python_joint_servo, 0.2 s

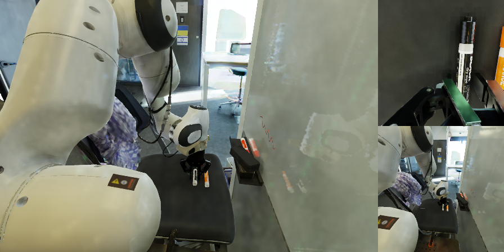R joints 8 39 -17 -122 31 158 139, 539 -114 -13, 0 1 -100, 11 -99 -1, 31. Camera -119 -180 583, 88 13 -45, 15 -99 1
arm.servo_j([0.144, 0.688, -0.303, -2.125, 0.544, 2.758, 2.423])
arm.gripper.move(0.031)

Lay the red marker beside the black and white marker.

arm.servo_j([0.171, 0.632, -0.336, -2.150, 0.502, 2.722, 2.418])
arm.gripper.move(0.032)
